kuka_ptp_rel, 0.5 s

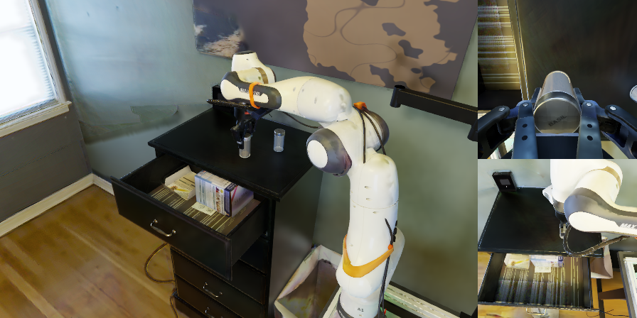R joints -5 10 -17 -88 3 97 -23, 571 -217 104, -3 1 -100, 0 -100 -1, 44. Camera -101 733 791, 50 -67 -55, -81 -59 0

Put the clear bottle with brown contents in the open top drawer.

PTP_REL {A1 6.12, A2 -9.06, A3 7.16, A4 -12.99, A5 -2.10, A6 4.04, A7 13.35}
GRIP(4.2)
